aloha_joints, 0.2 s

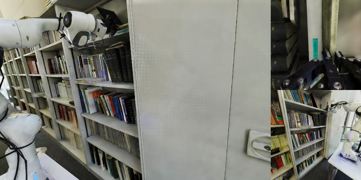R joints 31 -26 -37 -109 34 178 43, 601 -202 836, 100 -5 2, -2 -1 100, 12. Camera -116 -828 621, 78 58 -22, 58 -81 -9
[0.536, -0.450, -0.647, -1.900, 0.591, 3.114, 0.752, 0.13]

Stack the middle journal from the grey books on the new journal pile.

[0.531, -0.440, -0.653, -1.884, 0.588, 3.096, 0.753, 0.33]
